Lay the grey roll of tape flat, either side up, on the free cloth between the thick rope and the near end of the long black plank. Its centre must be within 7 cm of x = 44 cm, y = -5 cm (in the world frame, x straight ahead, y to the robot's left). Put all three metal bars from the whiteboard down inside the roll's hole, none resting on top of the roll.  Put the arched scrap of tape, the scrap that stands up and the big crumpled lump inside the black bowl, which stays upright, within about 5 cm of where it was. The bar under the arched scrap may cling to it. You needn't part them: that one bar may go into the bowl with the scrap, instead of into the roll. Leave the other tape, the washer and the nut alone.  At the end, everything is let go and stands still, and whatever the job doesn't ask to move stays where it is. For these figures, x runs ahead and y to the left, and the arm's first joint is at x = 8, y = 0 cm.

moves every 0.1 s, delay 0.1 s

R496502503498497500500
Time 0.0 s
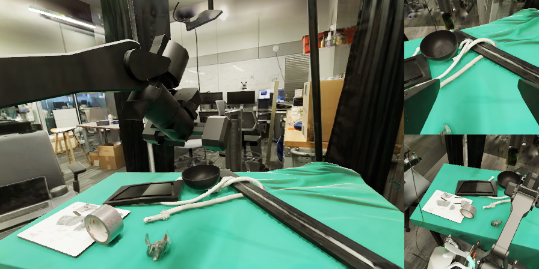C512 R495531352536563569589500454086

R485509512493490498500
R469518523485480496500
R452527530479470493500
R437533531475462491500
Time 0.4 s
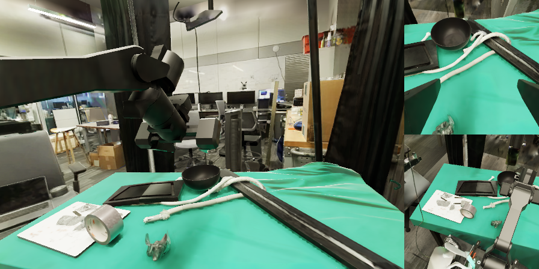C512 R486536358524572565596492472086

R425538527473456489500
R417540520472451488500
R414540510473449488500
R416538499475450488500
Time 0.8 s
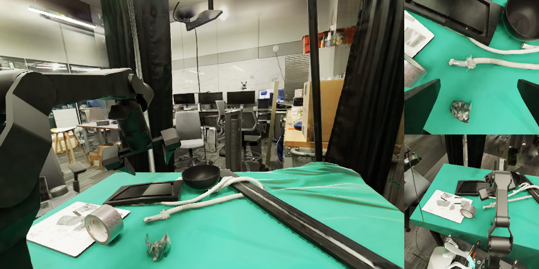C512 R456552367501591542590481539086

R423534490478453489500
R436528486481460490500
R453521486486469492500
R473512491492481496500
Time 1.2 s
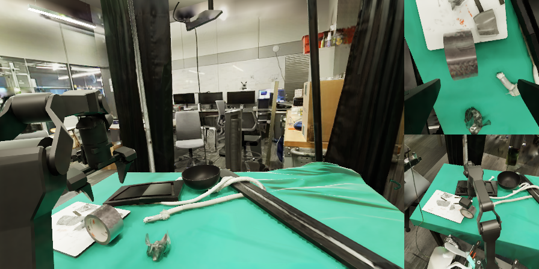C512 R427565363498599512547491588086

R490505497497493499500
hold
hold
hold
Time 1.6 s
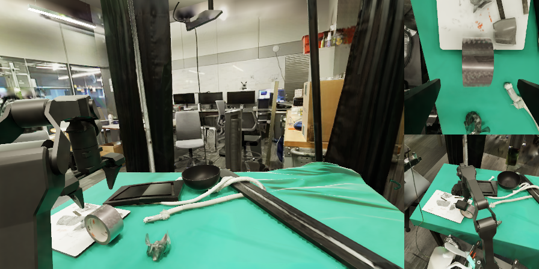C512 R422567361499600506537494593086

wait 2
R500506501499500499491
R499511501498500499491
R500515501497500499485
R500515502497500499492
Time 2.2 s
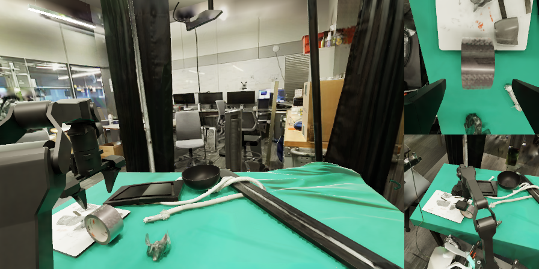C512 R422570362500600505537496593072

R500516502497500499500
R500511502498500499505
R500510501
R500511501
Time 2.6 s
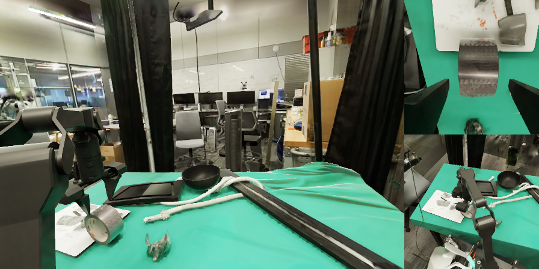C512 R422575363501600502537498593066

R500515500
R500513500
R500507500
hold
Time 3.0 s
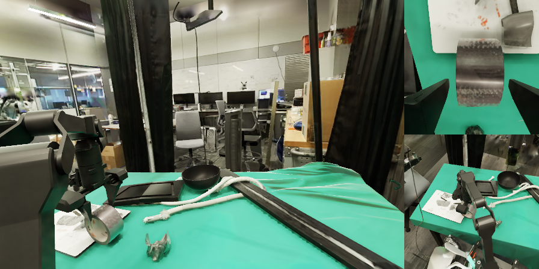C512 R422580363501600501537498593066

R500499500500500500491
R500500499500500500491
R501500500500500500482
R501500500500500500482
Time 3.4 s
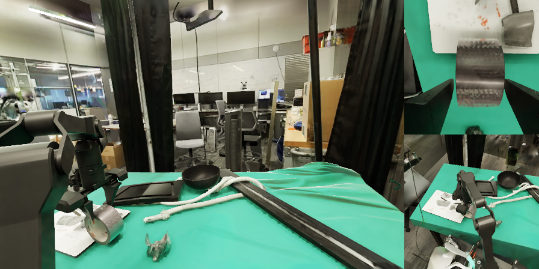C512 R422580363501600501537498593052

R500499500500500500482
R500500500500500500482
R500500500500500500482
R500500500500500500491
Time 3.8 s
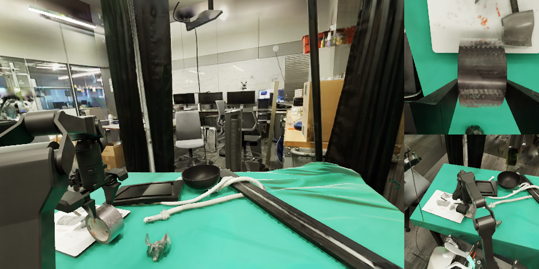C512 R422580363501600501537498593044

R500500500500500500491
R500494500501500500491
R500488500
R500484500502500501490
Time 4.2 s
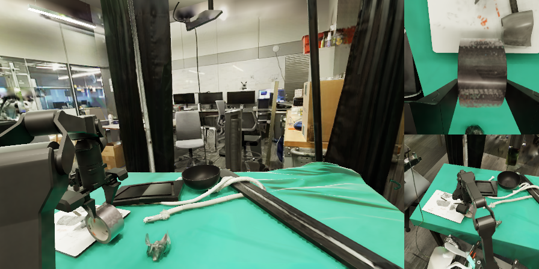C512 R422579363501600502537498593044

R500485500
R500485500
R500485500502500500490
R500485500
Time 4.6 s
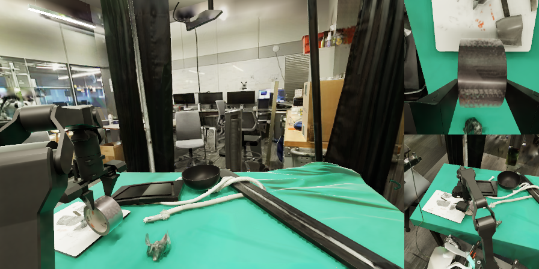C512 R422573363500600504537496593044

R500487500502500501490
R500492500
hold
hold
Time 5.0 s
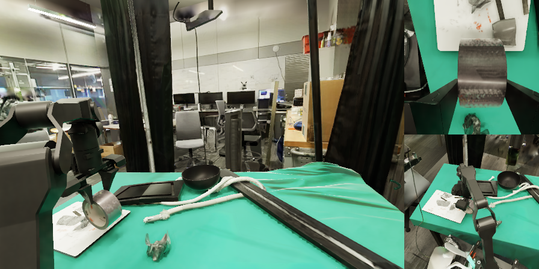C512 R422569363499600506537495593044

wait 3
R504501501
R512501504502500501490
R524501508505500503490
R536500512508500504490
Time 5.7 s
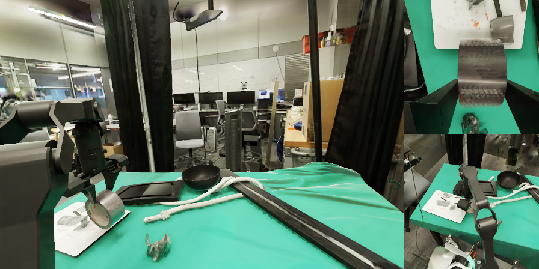C512 R425569364498600508537493593044

R547501512511500504490
R557501510514499503490
R564502506516499501490
R570502501518499499490
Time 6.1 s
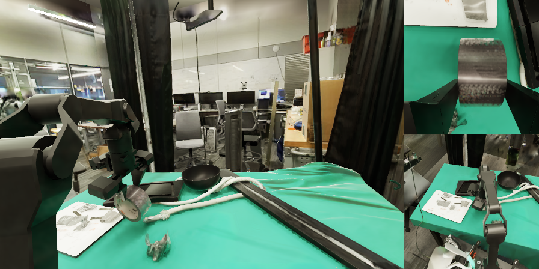C512 R446570368493597524537480591044

R572502493519500496490
R572502486519500492490
R569502479518500489490
R564502473517500486490
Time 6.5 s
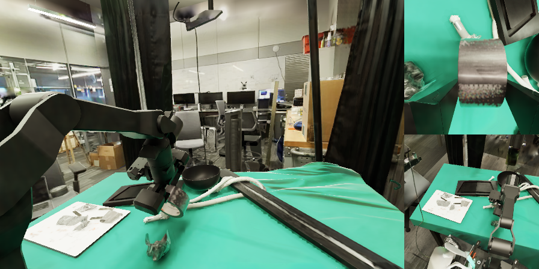C512 R475570364499588548535455582044

R557503469515501484490
R549503468512501484490
R539504469510501485490
R530503472507501486490
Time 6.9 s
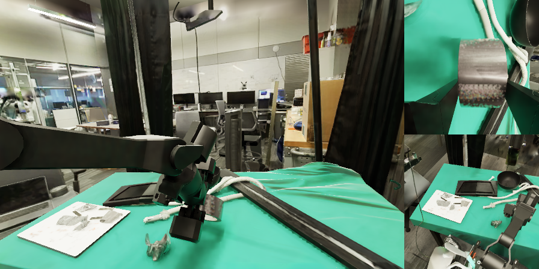C512 R497572352517575564524434571044

R521502479505501489490
R512500488503501493490
R504500495
hold
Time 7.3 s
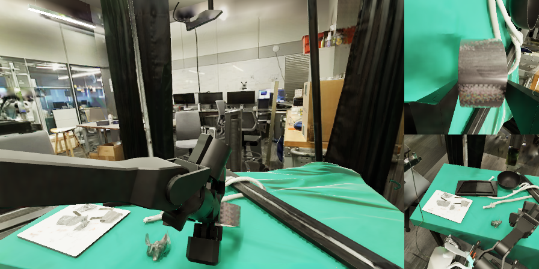C512 R504572344527568569516427566044

hold
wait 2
R500507500
R501512500
R501515500
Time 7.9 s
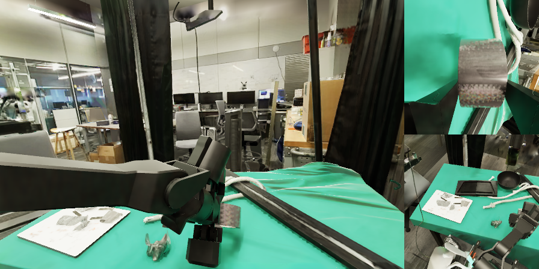C512 R504574344527567569515426566044

R500513500
R500508499500500501521
R500503499500500501521
R499506497500500500514
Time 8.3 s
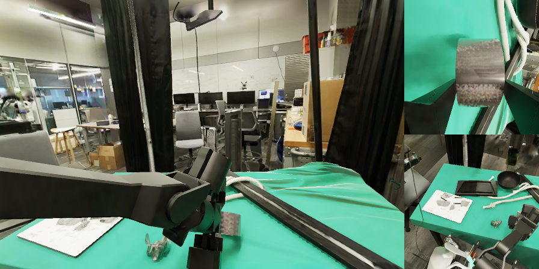C512 R504578344527567569516426566058

R499511494
R499514492
R499513491
R499513492
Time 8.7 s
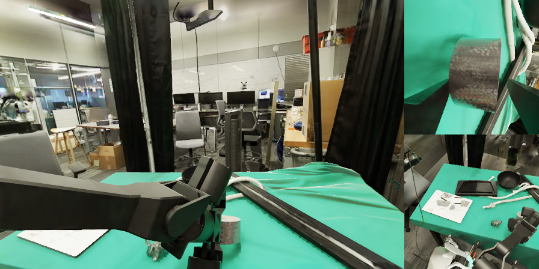C512 R504582342527567569516426566063

R500512492
R499513492
R498502492
R496493492
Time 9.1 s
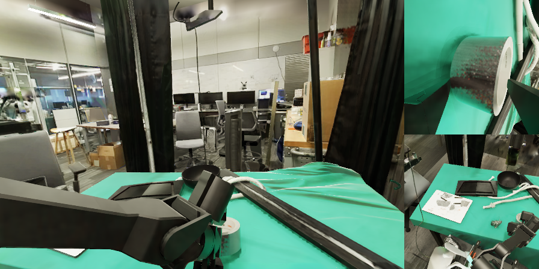C512 R504586338527567569516426566063

R496488491
R497489491
R497489491
R496489491
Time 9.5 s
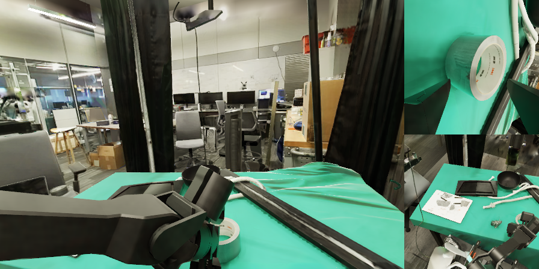C512 R502582335527567569516426566063

R497490492
R498488495500500500491
R498486497499500500491
R498491499499500500482
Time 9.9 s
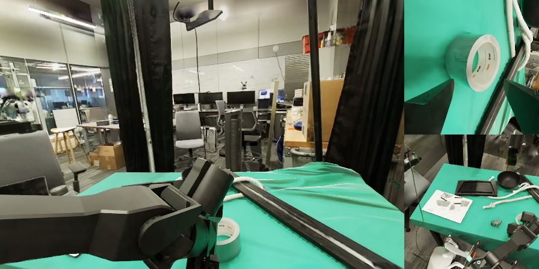C512 R501577332527567569516426566054

R500497499500500500482
R500501500500500500482
R500500500500500500490
R500500500500500500486
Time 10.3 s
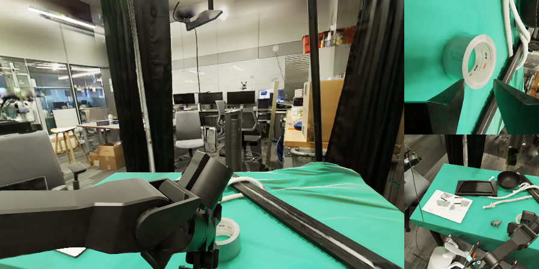C512 R501575332527567569516426566023

hold
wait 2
R499499502500500501500
R497498508500499503500
R495494517500499506500
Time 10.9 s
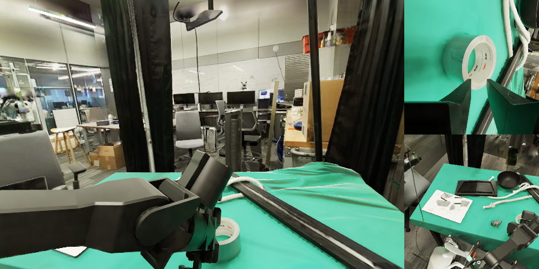C512 R501575333526568569516427566017

R492491525500499509500
R488488533500499512500
R483488541499499514500
R477489547497499515500
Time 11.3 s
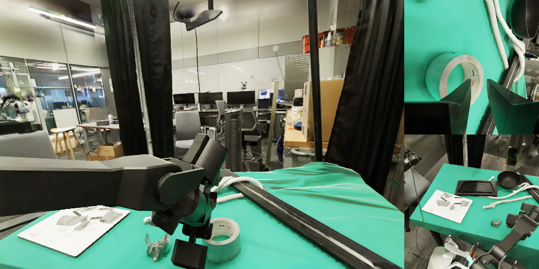C512 R497572344516571569524430567017

R469490552496499516500
R460492556495499517500
R451495559493500518500
R441499559491500517500
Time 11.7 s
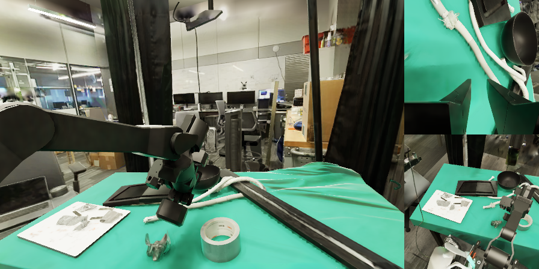C512 R483568365498577564538441571017

R432504556490501516500
R424508551489501515500
R416512544488501513500
R411515535488501511500
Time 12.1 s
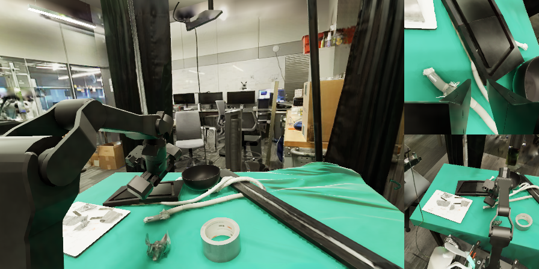C512 R454570387481583553550462578017

R408519526488502509500
R407521517488502508500
R411522507488502506500
R417522499490502504500
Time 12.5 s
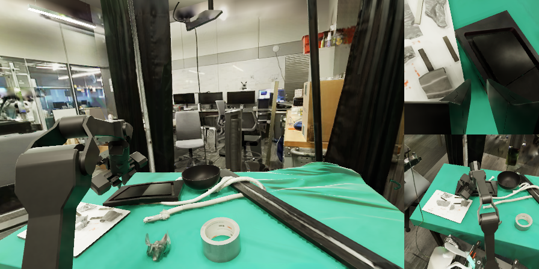C512 R417579397472588538555482582017

R427522493491502503500
R438520490492502502500
R450516489494502501500
R464513491496501501500
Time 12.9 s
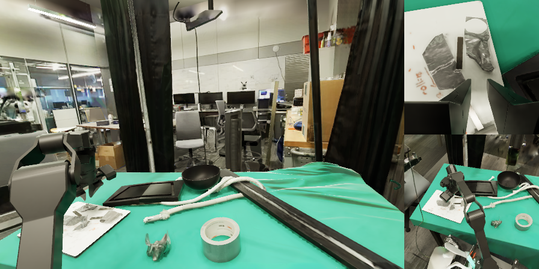C512 R389587394470591528557494582017

R479508495498501501500
R492503498
hold
hold
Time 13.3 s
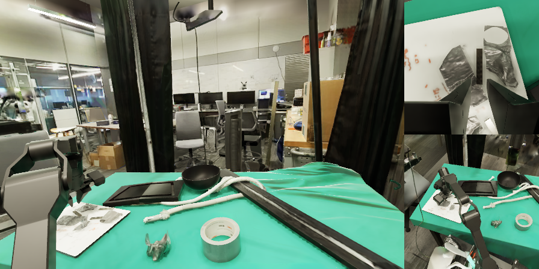C512 R381590391470592526557496582017

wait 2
R499506502
R497511505499500500500
R496514505
R496514505499500501500
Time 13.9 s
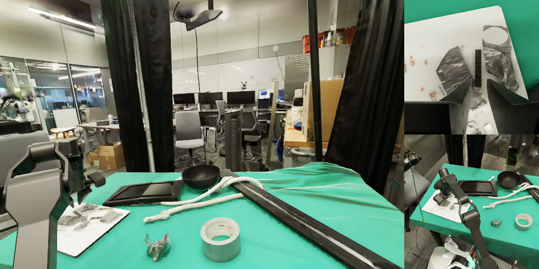C512 R381593393470592525558496582017

R496514505
R495515505
R496513505499500501500
R497510505
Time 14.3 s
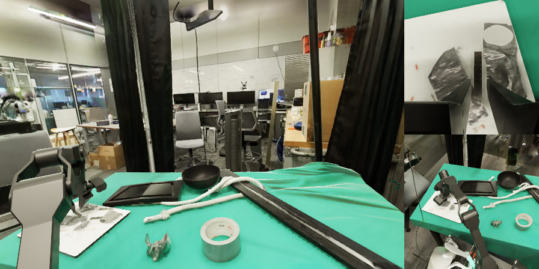C512 R379598395469592525558498582017

R498507502
R498507501
R499508501
R500506500
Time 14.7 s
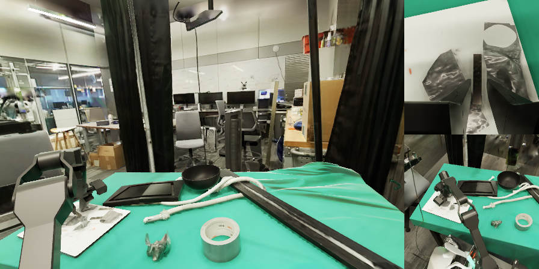C512 R378601396468592524558498582017

R500503500
R500500500500500501495
R500501500500500500495
R500502499499500500493
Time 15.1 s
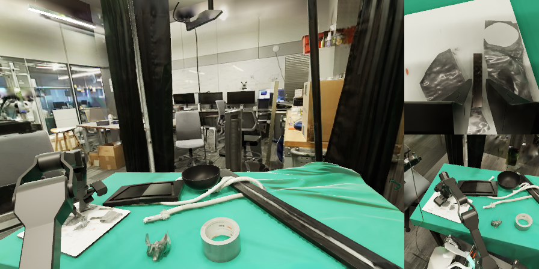C512 R378602396468592524558499582013

R500500500500500500495
R500500500500500500495
R500501500500500500495
R500501500500500500495
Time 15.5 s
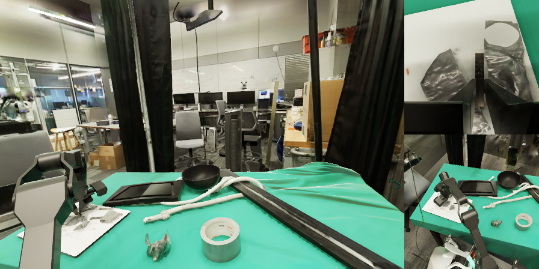C512 R378602396468592524558499582007

R500501500500500500495
R500500500500500500505
R501494499
R501488498
R502484498
R501483498501500501500
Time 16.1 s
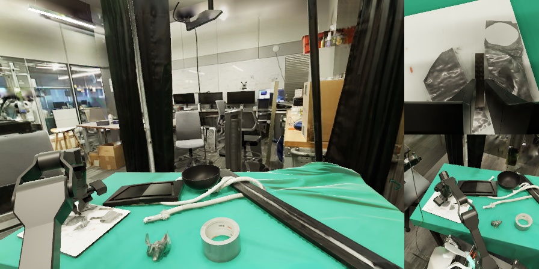C512 R379600395468592524558499582007

R502484497
R502487498501500501500
R500492499
R500498500
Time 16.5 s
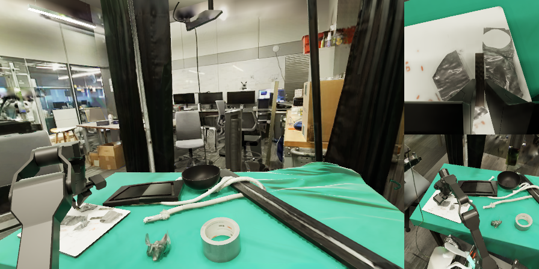C512 R379594394467591525558499582007

hold
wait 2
R507498501500501499500
R527495507500504498500
R557492513499509496500
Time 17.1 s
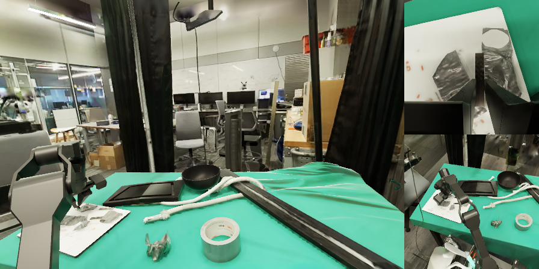C512 R381594395468591525559499581007

R586488514497513494500
R608485508496517493500
R622483497494519493500
R631482484493521493500
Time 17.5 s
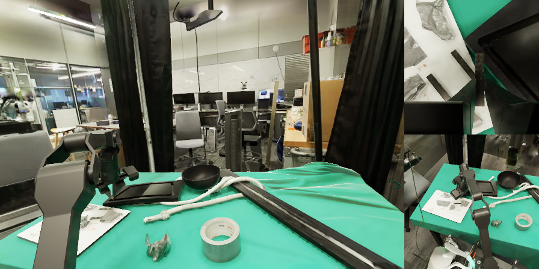C512 R417589398480594526573497568007

R632481468492522493500
R627482451491523493500
R615483438490522495500
R598483429490520497500
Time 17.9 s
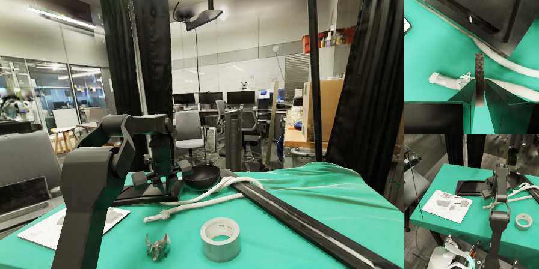C512 R468581384496598518590496543007

R580486427491519498500
R562488429492517498500
R545490438493514499500
R529492452494510500500
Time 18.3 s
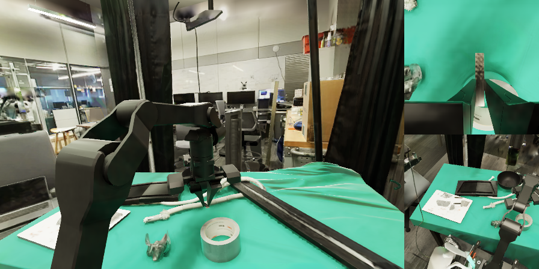C512 R499575356502600507598497519007

R515496472496505501500
R505498489
R501500498
hold
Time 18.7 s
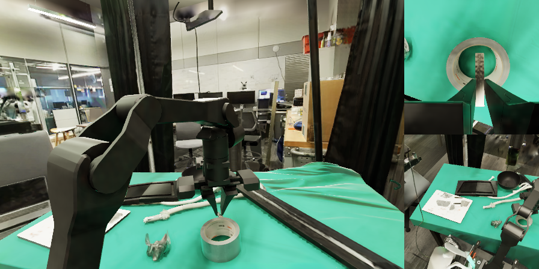C512 R505573346501600502599499512007

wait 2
R501510501
R503533501
R503553498
R502547497
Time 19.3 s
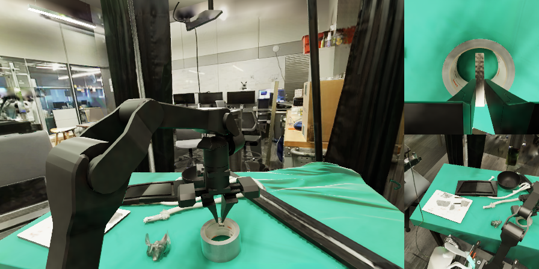C512 R505581346501600502599499512007

R501522498
R501504499
hold
hold
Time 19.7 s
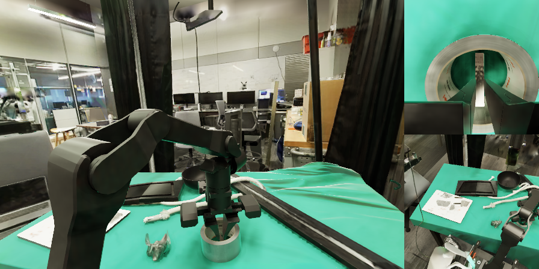C512 R505590345501600502599499512007

hold
R500500500500500500514
R500500500500500500512
R500499500500500500507
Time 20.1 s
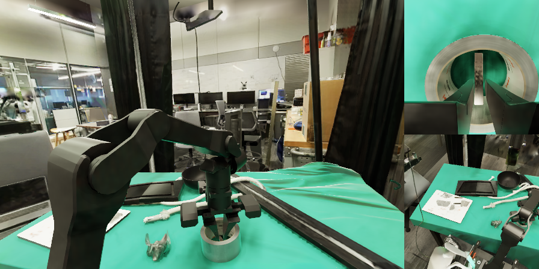C512 R505590345501600502599499512017

R499498500
R499492500
R499487500
R499485500
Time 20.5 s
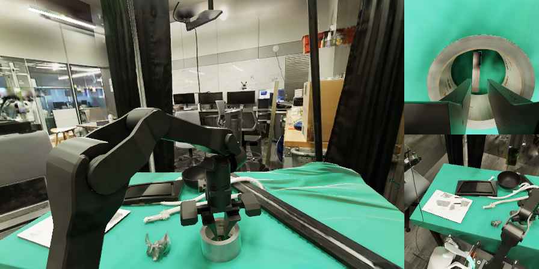C512 R505588345501600502599499512017

R499485500
R499485500
R499484501
R499489500
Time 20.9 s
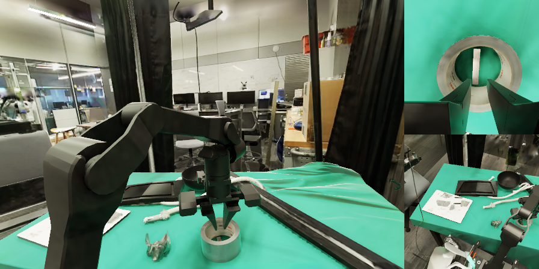C512 R505582345501600502599499513017

R498490499
R498488498
R499490499
R500496499
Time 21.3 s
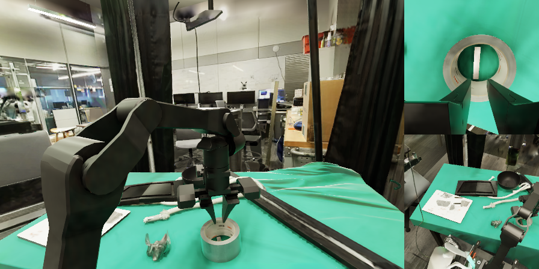C512 R505577345501600502599499513017

hold
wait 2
R496501507501498500500
R486502524503492501500
R471504546506483503500
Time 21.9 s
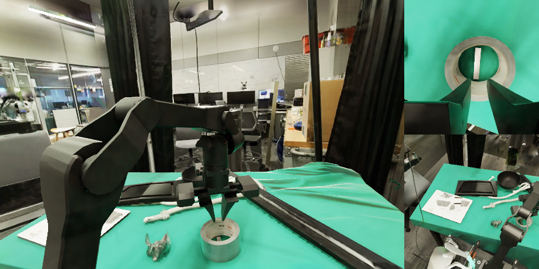C512 R503577347501600503599499515017

R452507565509475505500
R433509576511469506500
R412510578511465508500
R395511572511462509500
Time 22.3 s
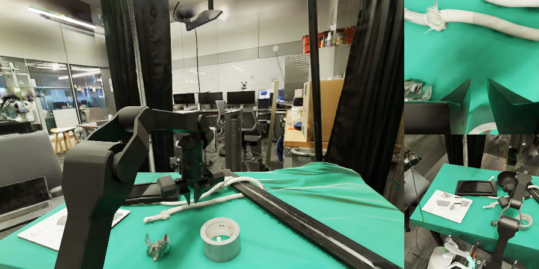C512 R482580372491599514587501548017

R382513561511461510500
R377513545511462510500
R382512528510466510500
R396511514508471509500
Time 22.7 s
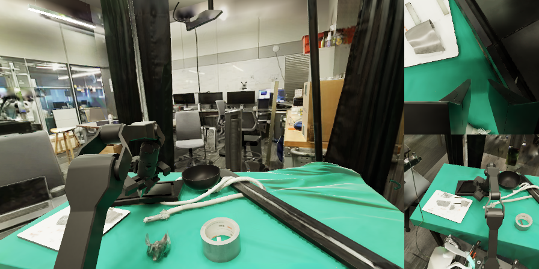C512 R435586394468593518551501586017

R420508505506478507500
R452505501503487504500
R481502500501495501500
R497500501
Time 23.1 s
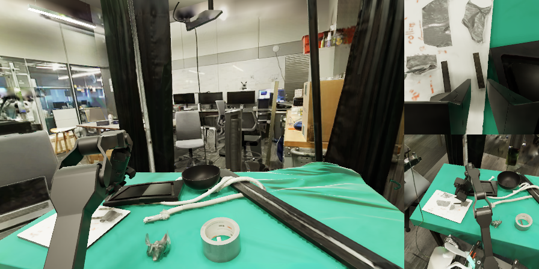C512 R408589397456589514526498596017

hold
hold
hold
hold
